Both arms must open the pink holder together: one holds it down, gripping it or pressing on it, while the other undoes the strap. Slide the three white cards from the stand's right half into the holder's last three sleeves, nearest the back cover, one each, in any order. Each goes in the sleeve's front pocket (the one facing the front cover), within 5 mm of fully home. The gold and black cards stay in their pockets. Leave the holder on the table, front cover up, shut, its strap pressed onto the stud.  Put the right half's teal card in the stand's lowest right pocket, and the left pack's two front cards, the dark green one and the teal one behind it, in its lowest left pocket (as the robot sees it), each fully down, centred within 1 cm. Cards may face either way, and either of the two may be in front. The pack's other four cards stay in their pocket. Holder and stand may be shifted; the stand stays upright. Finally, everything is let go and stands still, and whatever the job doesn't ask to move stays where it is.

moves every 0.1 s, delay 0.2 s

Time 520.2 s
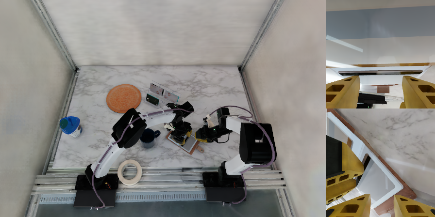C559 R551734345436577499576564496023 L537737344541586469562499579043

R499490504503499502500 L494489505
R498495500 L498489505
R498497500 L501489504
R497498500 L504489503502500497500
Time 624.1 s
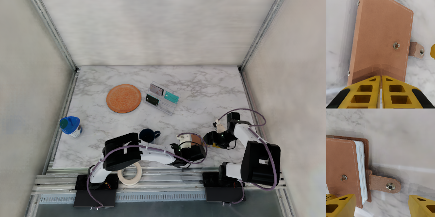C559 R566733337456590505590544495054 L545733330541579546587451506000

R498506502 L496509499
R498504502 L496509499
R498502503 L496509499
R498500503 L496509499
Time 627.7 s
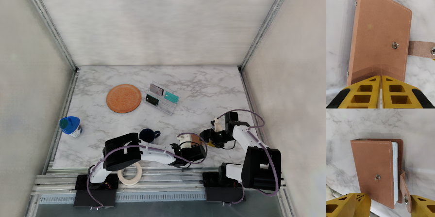C559 R556727338441580509579560488054 L545733330541579546587451506000

R480496505503503507500 L495509498
R484498506503503505500 L495509498
R488498506503502504500 L495509498
R489498506503501504500 L495509498
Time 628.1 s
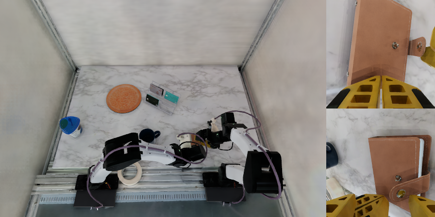C559 R550726338435576510574565486054 L545733330541579546587451506000

R491499506503501503500 L495509498
R494500506503501502500 L495509498
R497500505503501501500 L495509498
R498500505503501501500 L496509498
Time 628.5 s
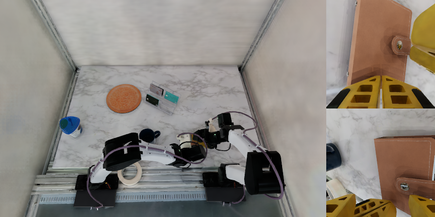C559 R547727338434574511573567486054 L545733330541579546587451506000

R499503504 L495509498
R499506504 L495509498
R499506504 L495509498
R499504504 L495509498
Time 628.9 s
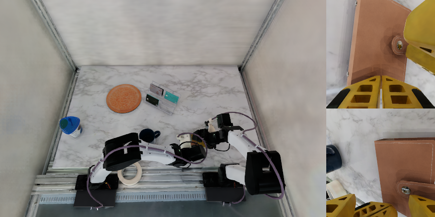C559 R547728338433574512572568485054 L545733330541579546587451506000

R499503504 L495509498
R499503503 L495509498
R499503503 L495509498
R499503503503499501500 L496509498
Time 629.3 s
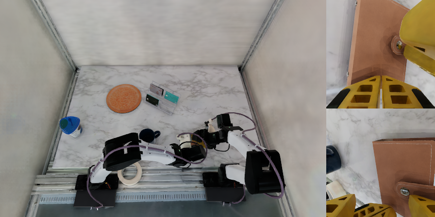C559 R546728339433574512572568484054 L545733330541579546587451506000

R499503503 L495509498
R499502503 L495509498
R499502503 L495509498
R499503503 L495509498
R499504504 L495509498
R499504504 L495509498
R499505504503499500500 L495509498
R499504504503499500500 L495509498
R500503504503499500500 L495509498
R505498503503499500500 L496509498
R510492503503499500500 L495509498
R517484501503497500500 L495505497
R524477499504495498500 L494501497
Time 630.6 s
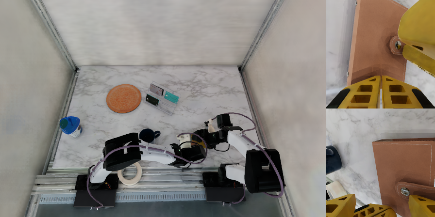C559 R547728339432572512570569484054 L545733330541579546587451506000

R528469498504491498500 L491490498499501503500
R528465493503487499500 L488479500500502503500
R521471488501487500500 L483475513501505506500
R514478484500487501500 L478471526502508508500
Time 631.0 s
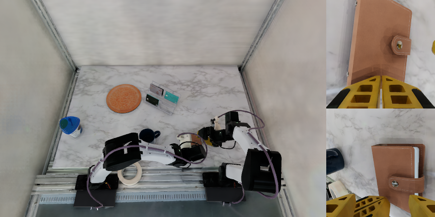C559 R554722341434573514572568486054 L545733330541579546587451506000

R507485483499489501500 L479470530503510508500
R504488488500492501500 L480467538504511507500
R502491493500495500500 L484465538505514506500
R502492496501496500500 L487462538505516505500
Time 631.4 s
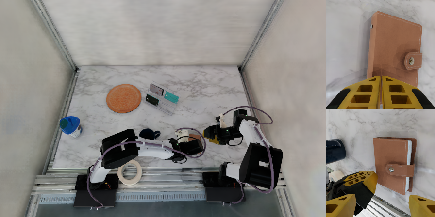C559 R559717338432573508573568492054 L538732338533583545593462501000

R502493498 L494462527504513502500
R503493499 L495460527504514501500
R503493500 L494458528505515502500
R503495500 L490456535505516503500
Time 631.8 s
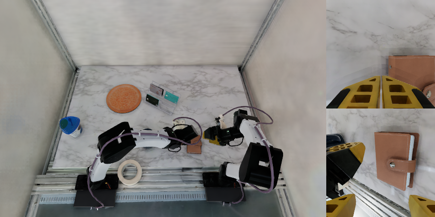C559 R559717337432573506573568494054 L533731348530585545595470493000

R501497499 L492458530505512501500
L492458530505513501500
L491459529505514502500
L490457534505516503500
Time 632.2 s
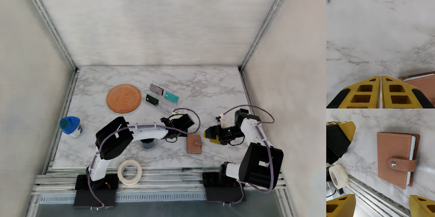C559 R560715338432573506573569495054 L529727359528586544596477484000

L492460528505513501500
L490464529505513503500
L489468527504514504500
L488467534504515505500
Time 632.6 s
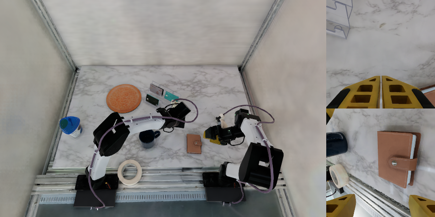C559 R560715337432573506573569495054 L526721369527585544595483474000

L490474527504512504500
L487482528503511505500
L486489526501512507500
L487488531501513506500
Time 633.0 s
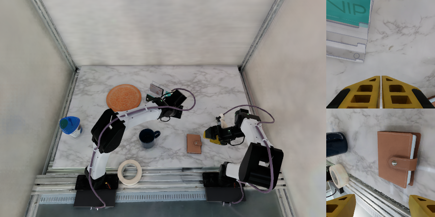C559 R560715337432573506573569495054 L522713380528584546593488465000

L489486526501511504500
L489486522501509503500
L493488517501509503500
L495489515501509502500
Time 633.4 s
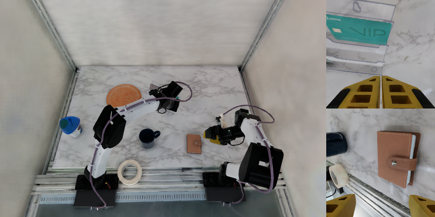C559 R560715337432573506573568495054 L518712390524586546591496459000

L494489515500508501500
L493489513500506500500
L495488511500505500500
L497489509500505499500
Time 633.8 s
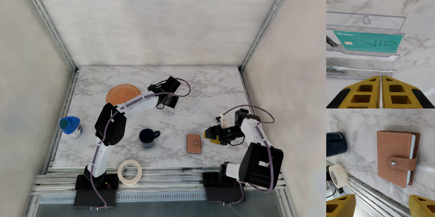C559 R560715337432573506573568495054 L516711395524586545589499454000

L498489508500505499500
L497490508500505499500
L496489509501505499500
L498489507501504498500
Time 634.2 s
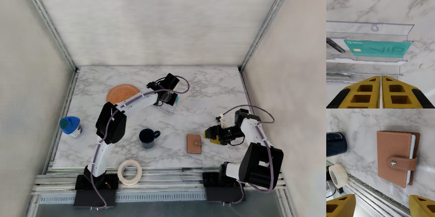C559 R560715337432573506573568495054 L515711397523587545588501452000

L499490504500504498500
L501490503500503498500
L501490502500503497500
L500490502500503497500
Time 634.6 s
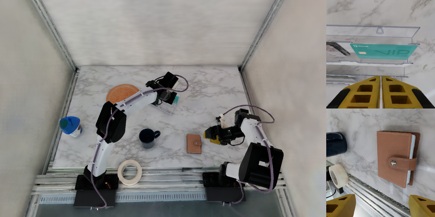C559 R560715337432573506573568495054 L514711399523587545587502451000

L500490501500503497500
L500490502501502497500
L500490501
L501490500
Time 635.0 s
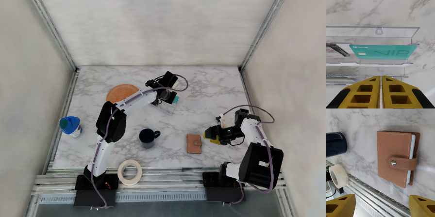C559 R560715337432573506573568495054 L514711399524587543587501450000

L502490500
L501490500
L501491501
L501491501
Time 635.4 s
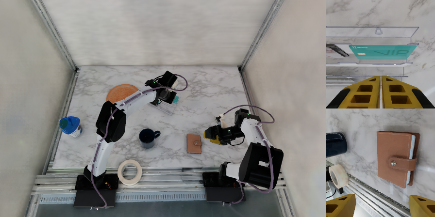C559 R560715337432573506573568495054 L514711399525587543586500449000

L500491501
L500491501
L501492501
L500496501
hold
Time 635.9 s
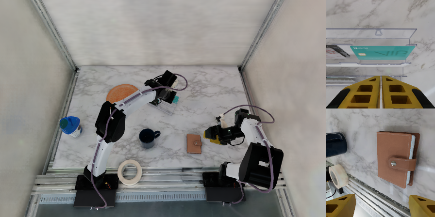C559 R560715337432573506573568495054 L514708399526586544586500449000

L500503501
L501503500
L500503500
L500503500
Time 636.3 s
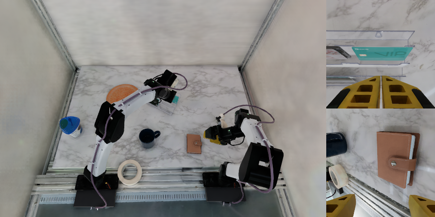C559 R560715337432573506573568495054 L514708399526586544586500449000

L500503499
L500504499
L499504499
L502510500497500502540
L505517501495500504540
L508522503493500505540
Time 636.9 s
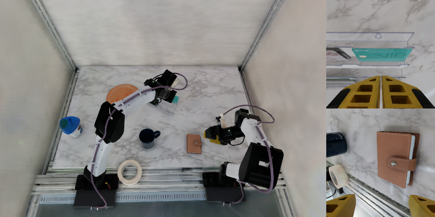C559 R560715337432573506573568495054 L514708399527585545586500449015

L509528503491500506540
L505535498490500507540
L501536493489500508526
L500532492490500507511
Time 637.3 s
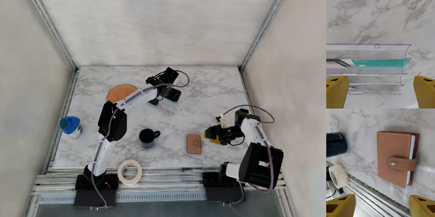C559 R560715337432573506573568495054 L517708403526586544586500449083

L500525496492500505500
L498523497493499504500
L498523498493499504500
L498523500494500504500
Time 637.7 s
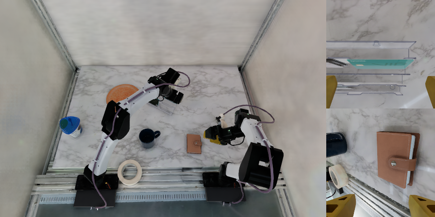C559 R560715337432573506573568495054 L517710402524588542586500449092

L499524502494500504500
L499525503494500504500
L499525503494499504500
L498525502494499505500
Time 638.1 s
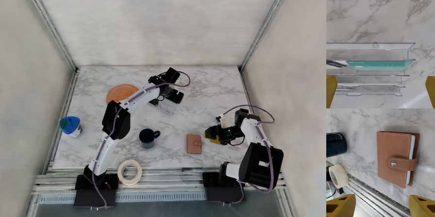C559 R560715337432573506573568495054 L518710403525588541586500449092

L498524500494500505500
L497523499494500505500
L496523497494500505500
L496523497494500505500
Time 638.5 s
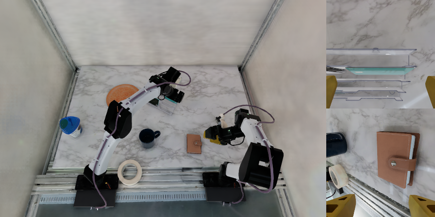C559 R560715337432573506573568495054 L518711405525588541586500449092

L496523497494500504500
L496523498494500504500
L496521497495500504500
L497515498496500503500
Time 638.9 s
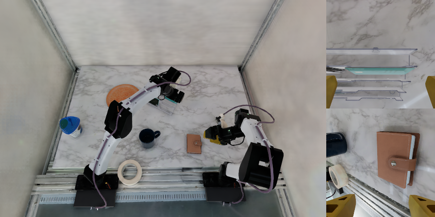C559 R560715337432573506573568495054 L518713404524589540586500449092

L498505498
hold
L501496501
L501497501
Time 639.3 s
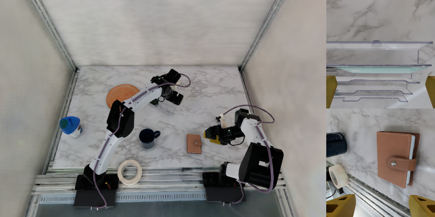C559 R560715337432573506573568495054 L517717404521591536586500449092

L501498501
hold
hold
L501500501
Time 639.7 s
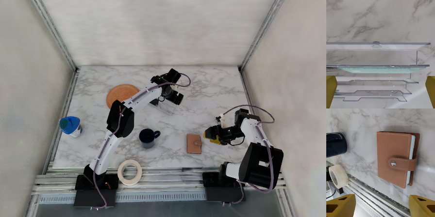C559 R560715337432573506573568495054 L517717404521591536586500449092

L501501502
L502503503
L502504503
L501506502
L501507501
L500506501
L500505501
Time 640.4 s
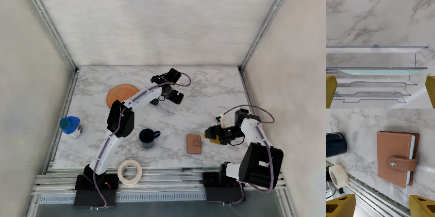C559 R560715337432573506573568495054 L518716404522590537586500449092

L500505501
L500504501
L500502501
hold
